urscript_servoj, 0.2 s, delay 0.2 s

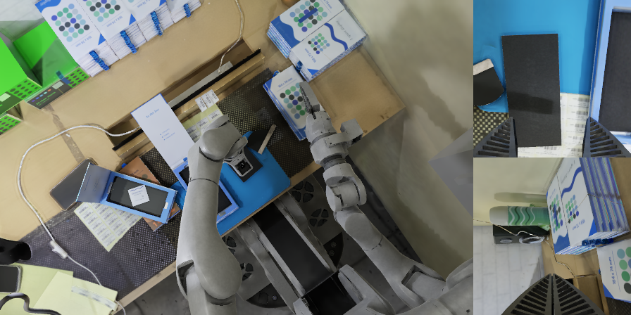R joints -102 3 -15 -128 70 28 -45, 571 -272 180, 88 -32 -35, -32 12 -94, 0. L joints -13 2 131 -52 -5 -38 -53, 569 6 61, 8 1 -100, -7 100 0, 83. Camera 393 86 1403, 10 -7 -99, -57 -82 0
servoj([-1.7818, 0.0539, -0.2660, -2.2392, 1.2258, 0.4910, -0.7791]) # right
rq_move(255) # right
servoj([-0.2333, 0.0309, 2.2820, -0.9115, -0.0792, -0.6612, -0.9180]) # left
rq_move(78) # left

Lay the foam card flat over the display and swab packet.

servoj([-0.1919, -0.0076, 2.2769, -0.8808, -0.0862, -0.6082, -0.9227]) # left
rq_move(75) # left
